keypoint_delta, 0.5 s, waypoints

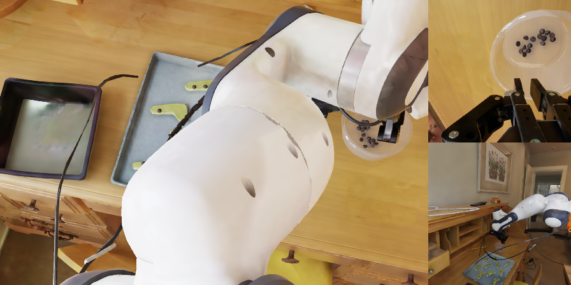R 289 770 321, 26 95 -16, 32 7 95, 13. Camera 843, 0 93 36, 100 0 0

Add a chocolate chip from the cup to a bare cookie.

R500554501499501498502501506
